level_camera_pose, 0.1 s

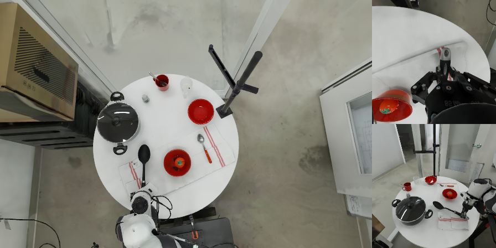R -248 1369 -114, -14 99 8, -99 -14 -2, 30. Camera 1424, 0 98 21, 100 0 0
R438842222486599508401486498030

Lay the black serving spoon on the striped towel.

R439846221487599508401487497000
